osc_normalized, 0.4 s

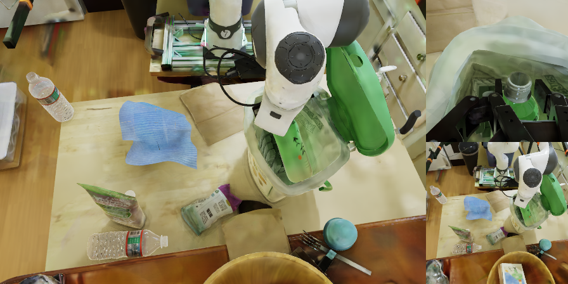R 471 122 182, -34 13 -93, -25 94 22, 39. Camera 881 -47 822, -45 0 -89, 1 100 -1

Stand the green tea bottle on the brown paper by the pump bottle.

[0.000, 0.000, 0.000, 0.000, 0.000, 0.000, 0.16]
